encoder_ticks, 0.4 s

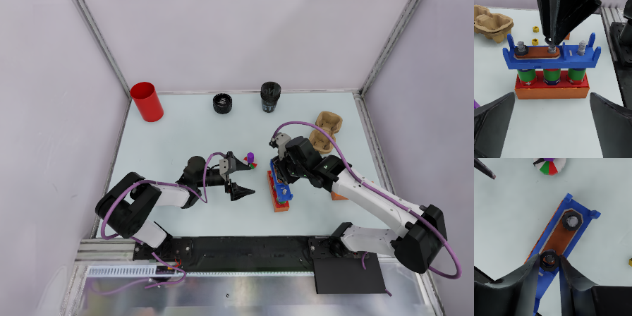R joints 41 67 52 -36 1 3, 224 -112 163, 50 40 -77, 62 -79 -1, 23. L joints -37 87 22 61 47 3, 210 0 153, 11 -99 -4, -99 -11 1, 87. Camera -183 30 969, 51 1 -86, 0 -100 -2
2512,2807,2641,1643,2064,2081,23,1630,3042,2299,2737,2587,2078,87

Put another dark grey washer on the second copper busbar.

2510,2811,2638,1652,2063,2079,11,1630,3042,2299,2737,2587,2078,88
